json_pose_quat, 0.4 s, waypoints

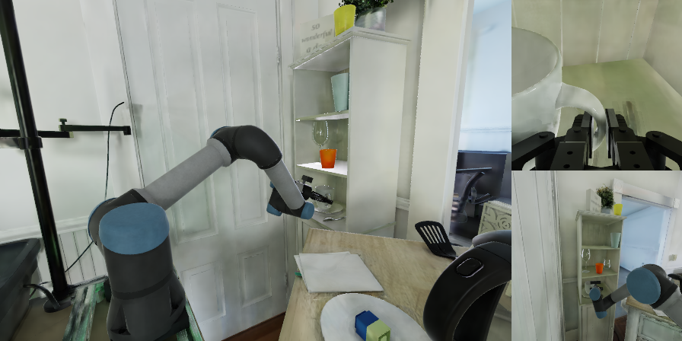R 821 193 79, 78 -47 -41, -47 -88 11, 10. Camera 7 -458 434, 51 84 -18, 85 -53 -4
{"arm": {"position": [0.821, 0.193, 0.079], "rotation": [0.178, 0.821, -0.174, 0.514], "gripper": 0.010}}

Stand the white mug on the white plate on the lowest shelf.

{"arm": {"position": [0.827, 0.194, 0.074], "rotation": [0.179, 0.819, -0.177, 0.516], "gripper": 0.000}}
